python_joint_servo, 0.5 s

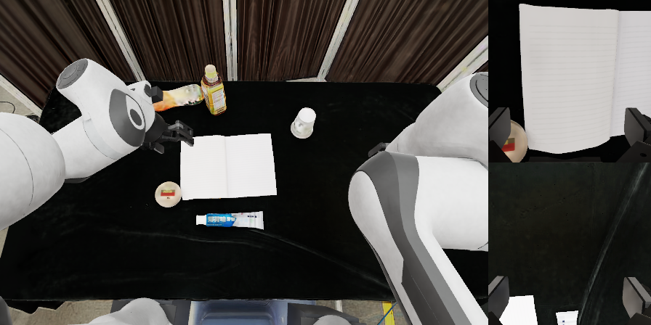R joints 0 -41 1 -154 -1 111 44, 321 -246 298, -3 -2 -100, -100 -4 3, 85. L joints 8 -2 -7 -145 -33 141 -28, 460 205 149, 5 -33 -94, 15 -93 34, 85. Camera 148 -2 849, 37 3 -93, 8 -100 1
right.servo_j([0.004, -0.715, 0.015, -2.691, -0.010, 1.946, 0.768])
right.gripper.move(0.085)
left.servo_j([0.132, -0.033, -0.124, -2.534, -0.577, 2.468, -0.483])
left.gripper.move(0.085)

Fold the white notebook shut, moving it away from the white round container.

left.servo_j([0.135, 0.237, -0.155, -2.491, -0.738, 2.676, -0.278])
